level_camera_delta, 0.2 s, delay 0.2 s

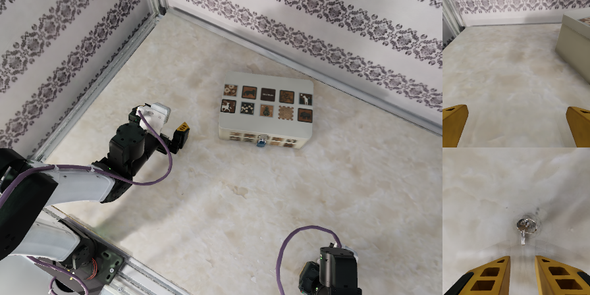R 227 726 -56, 13 96 24, 86 1 -51, 20. L -142 689 332, 37 39 84, 90 6 -43, 93. Camera 752, 1 94 34, 100 -1 0

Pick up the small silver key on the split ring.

R507496509509500495499 L500500500
